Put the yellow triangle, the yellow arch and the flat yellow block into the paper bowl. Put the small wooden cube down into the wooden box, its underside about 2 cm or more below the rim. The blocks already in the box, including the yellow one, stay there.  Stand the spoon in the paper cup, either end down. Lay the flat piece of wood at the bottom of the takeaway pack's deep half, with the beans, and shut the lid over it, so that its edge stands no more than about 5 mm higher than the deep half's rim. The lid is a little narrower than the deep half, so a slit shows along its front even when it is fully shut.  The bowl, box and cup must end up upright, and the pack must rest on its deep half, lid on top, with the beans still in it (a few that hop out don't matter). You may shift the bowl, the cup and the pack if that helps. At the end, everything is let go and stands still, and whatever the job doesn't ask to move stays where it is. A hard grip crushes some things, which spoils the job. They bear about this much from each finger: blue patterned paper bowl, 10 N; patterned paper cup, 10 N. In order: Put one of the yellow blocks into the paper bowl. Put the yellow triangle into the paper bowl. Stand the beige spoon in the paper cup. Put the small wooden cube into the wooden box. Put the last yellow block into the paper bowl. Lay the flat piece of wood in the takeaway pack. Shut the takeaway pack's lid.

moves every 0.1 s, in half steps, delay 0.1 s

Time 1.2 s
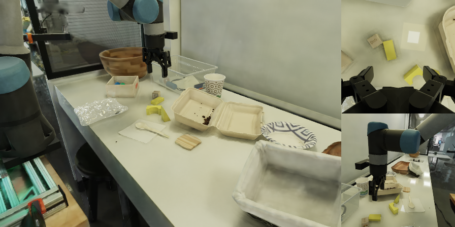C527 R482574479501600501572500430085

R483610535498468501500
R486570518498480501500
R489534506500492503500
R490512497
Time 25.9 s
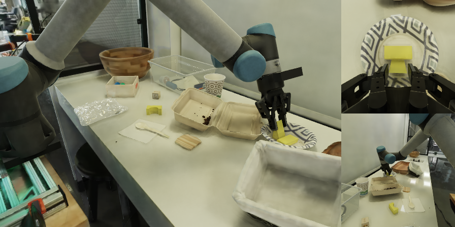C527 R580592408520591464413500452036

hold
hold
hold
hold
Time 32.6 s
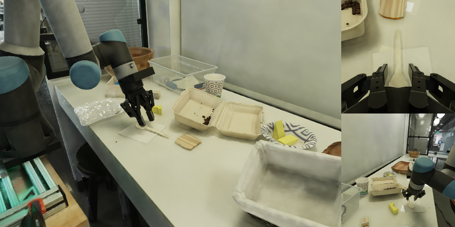C527 R475594426535590475441500419037

R505516496498500501491
R505514496
R506514495
R505510496
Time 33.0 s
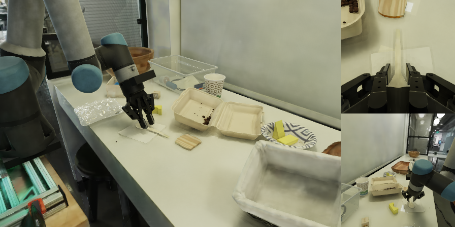C527 R475597425534590474441499419028

R506506498
R506506498
R506508498
R506506498
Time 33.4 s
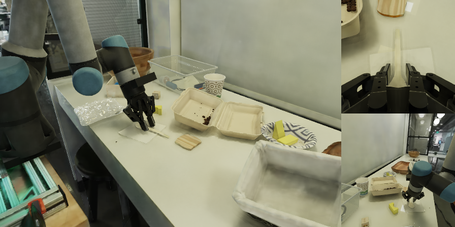C527 R476598424534590474441499419028

R504502499502500499472
R504500499500500497472
R503500500500500497473
R503500500500500500488
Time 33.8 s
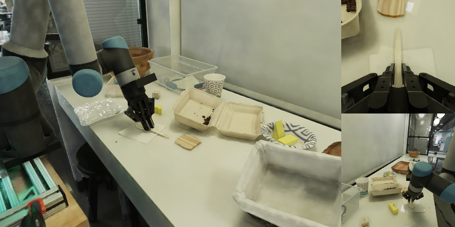C527 R476599424535590475441500419011

R500500500500500500489
R500500500500500500489
hold
hold
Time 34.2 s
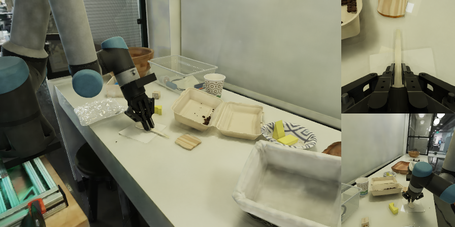C527 R476599424535590475441500419011

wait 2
R498492501
R495484504
R492476506
R489472508
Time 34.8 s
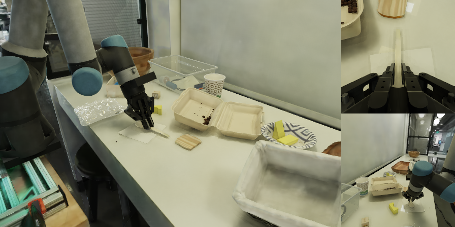C527 R476597425535590475441500419011

R492480506
R497490502
hold
hold
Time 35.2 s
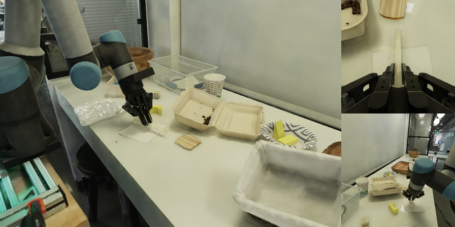C527 R475594426535590475441500419011

R503494500
R509482506501500502490
R518460511
R526438515504502502490
R528418517506502501490
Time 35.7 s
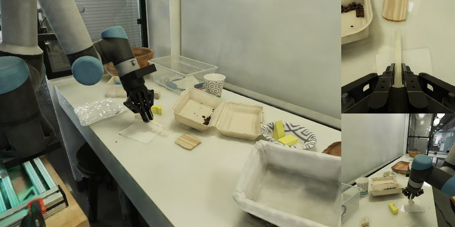C527 R476590427534591475441500419011

R523408518508502501490
R514402515508502501490
R506408511507502502490
R502422506
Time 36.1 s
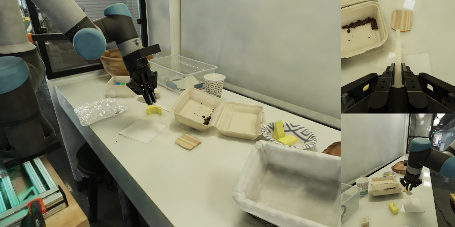C527 R479575429531593479440502420011

R501448504
R502474503
R502490503
R504496502
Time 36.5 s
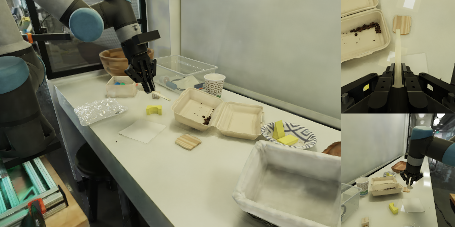C527 R479566430531593480440503420011

R503496500
R503496500
R503496500
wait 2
R508498507503502500490
R522498523511506504490
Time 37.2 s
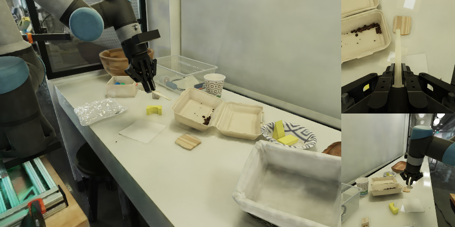C527 R479566430531593480439503420011

R544500549523510511490
R565498574533514518490
R582496594542518523490
R595488609549524529490
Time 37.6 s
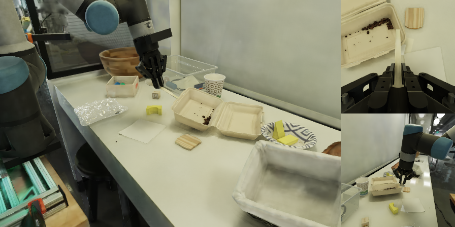C527 R488565440523597492434510426011

R607482617554528532490
R614474620556532536490
R619466616557534540490
R620458608555534541490
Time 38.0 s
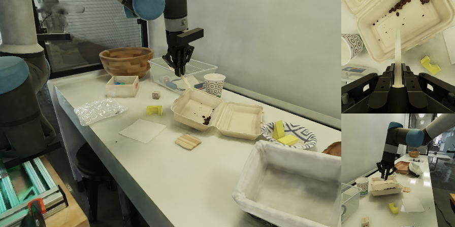C527 R508561462505597524419518444011

R620452598554534542490
R614450583549532539490
R604452567543530538490
R591456549535524531490
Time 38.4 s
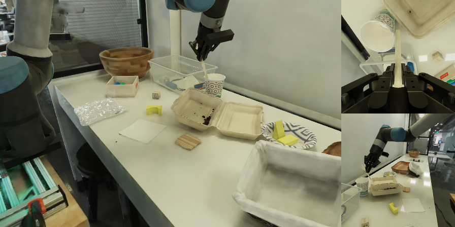C527 R529552479490583555406510467011

R571468535526520525490
R544482519516512515490
R518496507508506507490
R504502499
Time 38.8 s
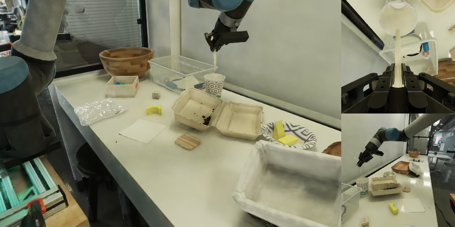C527 R541545485486572568402501479011

R500504497
hold
hold
R499514498
R497526500
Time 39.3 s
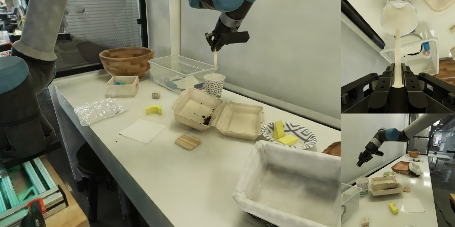C527 R541546485486571569402501479011

R497536500
R497536500
R497538500
R497526500
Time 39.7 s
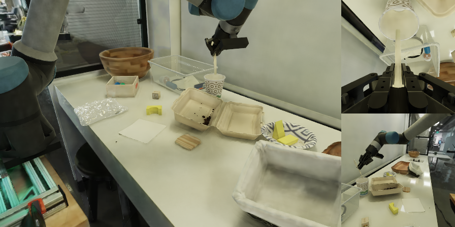C527 R541551485486571569402501479011

R498526501
R498528501
R497538500
R496540501
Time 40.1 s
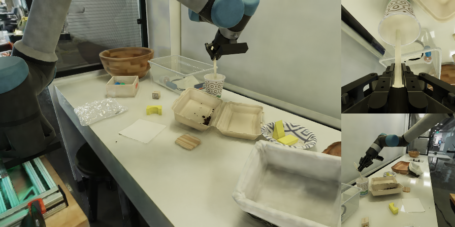C527 R542555485486571569402501479011

R496540501
R498534501
R497532500
R496534501
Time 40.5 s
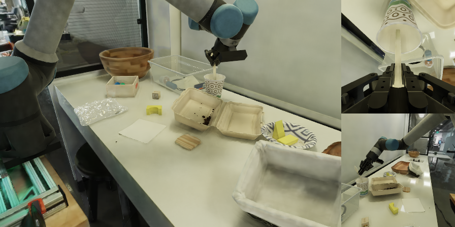C527 R542561485486571569402501479011

R496538501
R497538500
R497538500
R496532501
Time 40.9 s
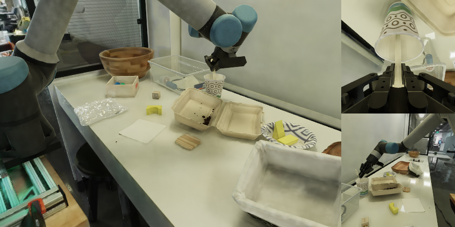C527 R541566485486571569402501479011

R497534502
R496534501
R496540501
R496530501
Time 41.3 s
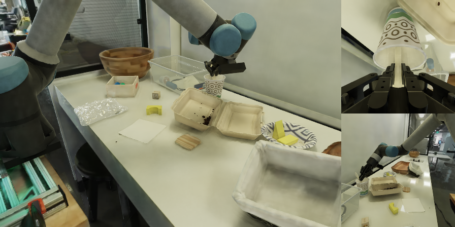C527 R542572485486571569402501479011

R496524501
R496514501
R496512501
R498508501500500503516
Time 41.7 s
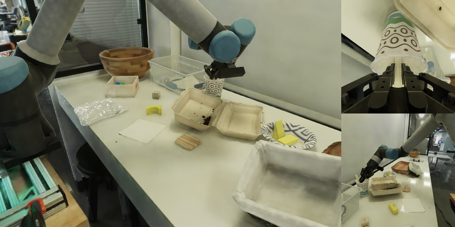C527 R541575485486571569402501479011

R498506501500500503516
R497504500501500502516
R496504501500500500508
R496504501
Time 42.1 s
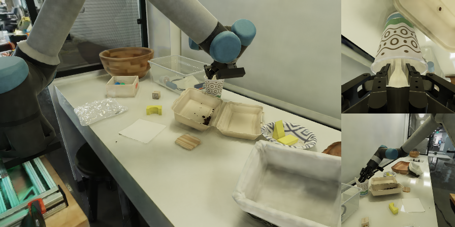C527 R541575485486571569402501479027

hold
hold
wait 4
R502490493
R505480486
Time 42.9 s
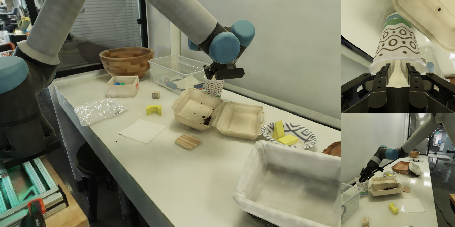C527 R541576485486571569402500479027

R506472481
R506470481
R507468480
R507472482
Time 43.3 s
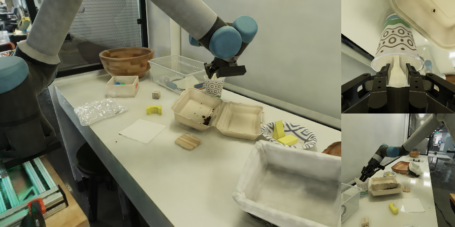C527 R541572482485571569402500479027

R509472481
R509470481
R510466480
R510466480
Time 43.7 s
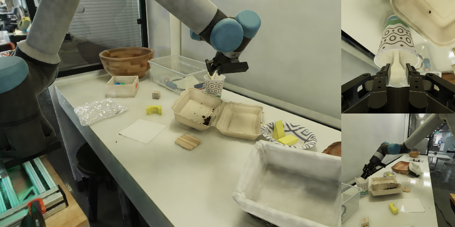C527 R542568479485571569402500479027

R509466478
R509470481
R509470481500500497518
R510470483499500498518
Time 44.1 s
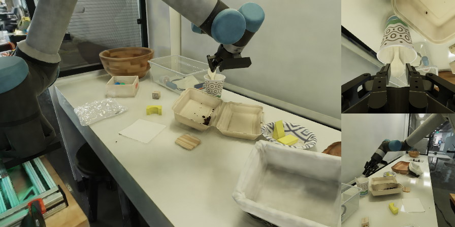C527 R542564476485571569402500479027

R508474487499500498517
R505484494499500498505
R503492498
R503494498
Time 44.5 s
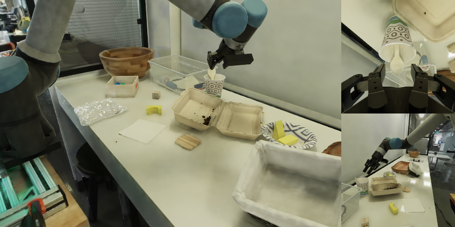C527 R543561474485571568402500479045

R503494498
R503494498
R502496499
R502496499
hold
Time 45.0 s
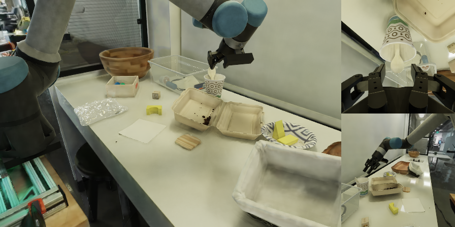C527 R543560474486572568402500479045

hold
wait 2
R479500518495490496500
R420502557482464486500
R344502598467430472500
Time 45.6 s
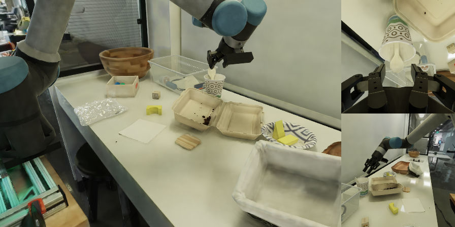C527 R541560476484573566403502475045

R285500612457404462500
R271494595456396461500
R299488562462406466500
R365488533473434477500
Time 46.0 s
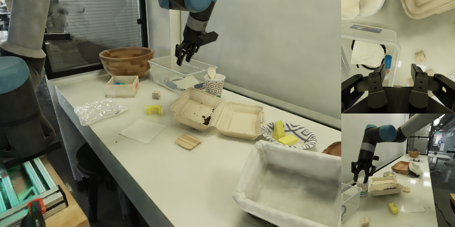C527 R505559493475591532434508426045

R435496513487468490500
R480502503496492498500
R493506500
R494504499
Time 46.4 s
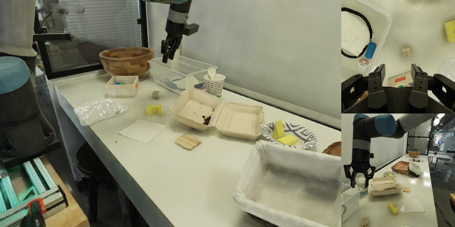C527 R493558496477595519451506413045

R496504501
R494506499
R496504501
hold
hold
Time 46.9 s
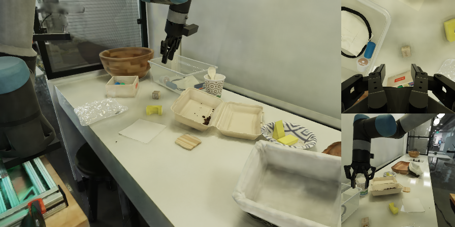C527 R493558496476595519451505413045

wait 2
R495520504499496498500
R480568507495486496500
R460626510491474492500
R443658507487468490500
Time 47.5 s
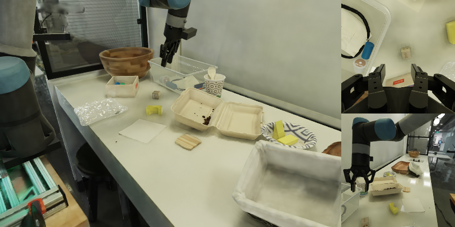C527 R491565497477596516456505410045

R438650501487468490500
R453606497490476493500
R475552496495488496500
R493514498
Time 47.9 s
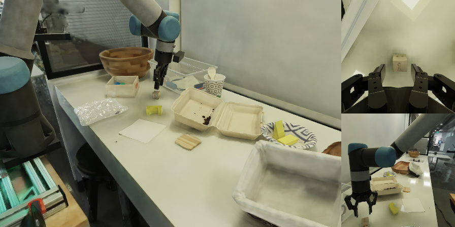C527 R481589498481598506472500404045

hold
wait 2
R496508501497500490500
R491516502495498476500
R488520501492498469500
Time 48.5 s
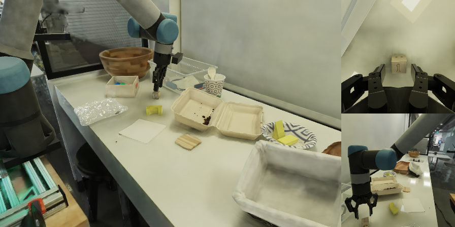C527 R481590497484599505473500404045

R488518501491498467500
R494520502495498479500
R496522501498498491500
R500524500
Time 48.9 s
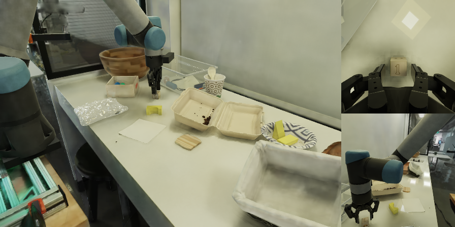C527 R479594498501600500475500403045

R500518500
R502514499
R502512499
R502506499
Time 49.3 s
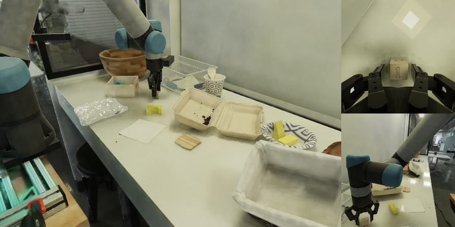C527 R479597498501600500475501403045

R500500500
R500498500500502500472
R502498499500502500472
R502498499500500500473
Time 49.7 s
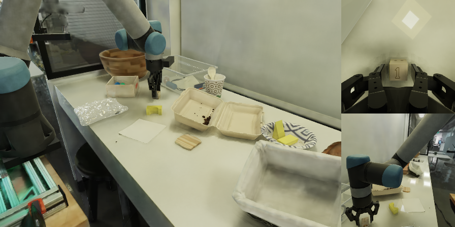C527 R479598498501600500474500403037

R500498500500500500488
R500498500500500500489
R500498500500500500489
hold
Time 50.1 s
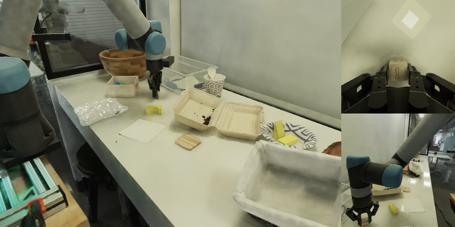C527 R479598498501600500474500403028

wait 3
R500492500
R500484500
R503474500
R503468500
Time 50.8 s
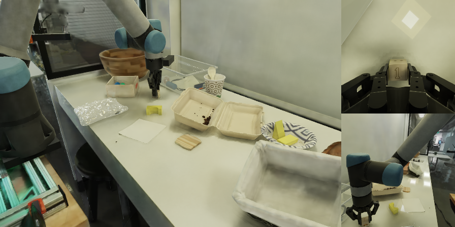C527 R478596497500600500475500403028

R504464502
R502474503
R502486503
R502496503
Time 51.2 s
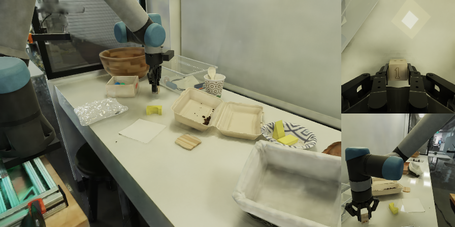C527 R479591497500600500475500403028

R504498502
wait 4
R457476529500496500490
R359422585500486500490
R263374621500478500490
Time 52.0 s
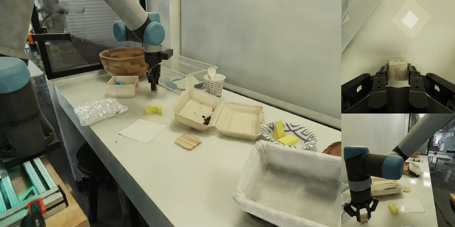C527 R474588501500600500476500403028

R322404582502482499490
R373434544502488499490
R452476513
R461482511
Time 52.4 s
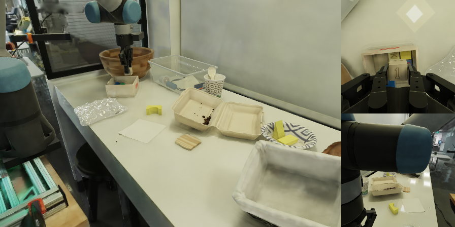C527 R444572514501600501486501401028

hold
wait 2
R500512500
R500524500
R499534498
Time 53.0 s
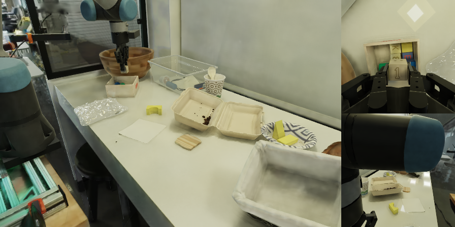C527 R442572515501600501487501401028

R499536498
R498536497
R499526498
R498526497
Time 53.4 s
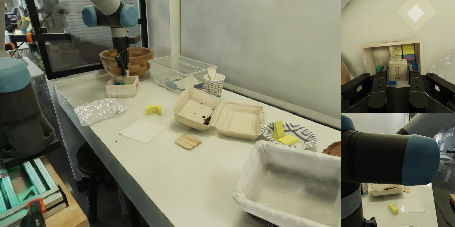C527 R442577516501600501487501401028

R498530497
R498536497
R498536497
R498536497
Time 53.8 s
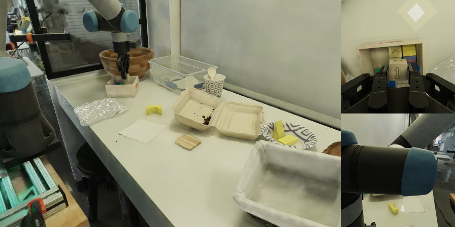C527 R442582516501600501487501401028

R498536497
R498526497
R498520497
R498516497
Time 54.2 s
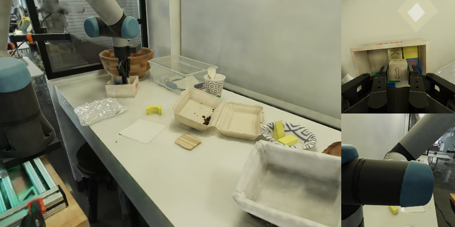C527 R442587516501600501487501401028

R498516497
R498512497
R498508497498500501514
R496506495498500501511
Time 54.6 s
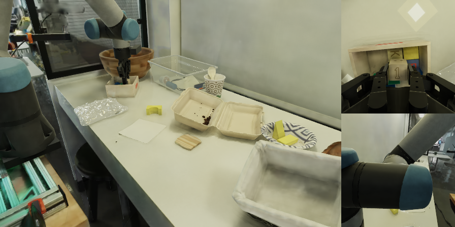C527 R442588516501600501487501401028

R498506497498500501511
R499504498
hold
hold
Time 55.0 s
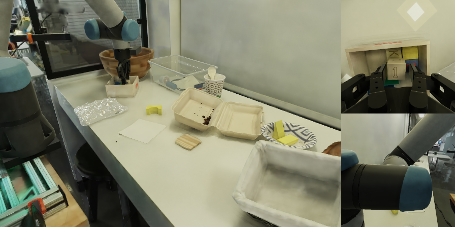C527 R442589515501600500487500401039

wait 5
R500488500
R500476500
R500466500
R501464502
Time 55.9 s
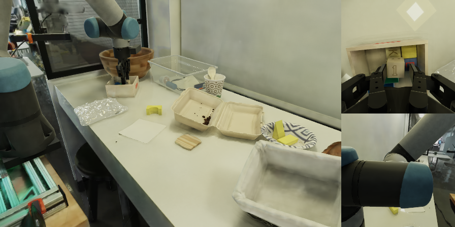C527 R442587515500600500487500401039

R501470502
R502470503502500499505
R502466503502500499505
R502472503502500499505
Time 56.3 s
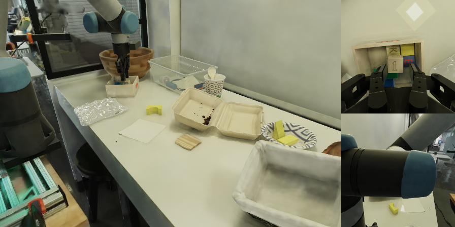C527 R442582515500600500487500401042

R502484503
R502494503
R502496503
R501496502
R501496502
hold
